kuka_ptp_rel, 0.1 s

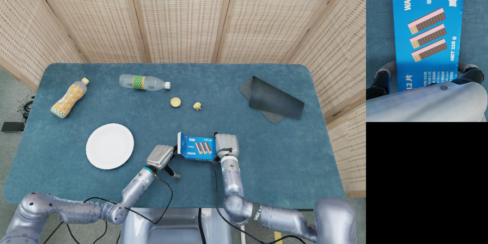R joints 38 -103 26 -95 -23 70 -72, 403 -149 39, 0 24 -97, 100 -1 0, 88, tips 5 74 138, -2 150 142, -12 76 84, -30 80 77, -49 79 77. L joints -47 -115 -11 -75 58 54 13, 345 -7 23, -13 -82 -55, 99 -15 -1, 94, tips 7 67 136, 15 151 141, 24 86 75, 38 85 65, 53 88 52. Camera 197 -29 835, 37 2 -93, 6 -100 0

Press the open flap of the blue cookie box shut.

R: GRIP(75.1)
L: PTP_REL {A1 0.77, A2 3.23, A3 0.61, A4 -3.32, A5 0.13, A6 0.26, A7 0.52}
L: GRIP(99.8)
